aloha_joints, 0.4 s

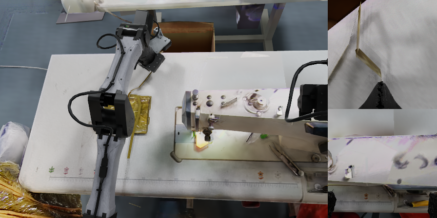R joints -14 77 99 -85 -6 -11, 272 -278 314, 45 -1 -89, -3 -100 -1, 94. L joints -8 160 155 -72 6 27, 564 134 21, 21 -13 -97, -58 -81 -2, 1. Camera 0 -6 864, 42 10 -90, 5 -99 -9
[-0.145, 2.787, 2.701, -1.255, 0.100, 0.463, 0.01, -0.239, 1.352, 1.730, -1.486, -0.096, -0.194, 1.00]

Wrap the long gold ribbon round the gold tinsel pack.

[-0.143, 2.816, 2.765, -1.322, 0.103, 0.464, 0.00, -0.239, 1.352, 1.730, -1.486, -0.096, -0.194, 1.00]
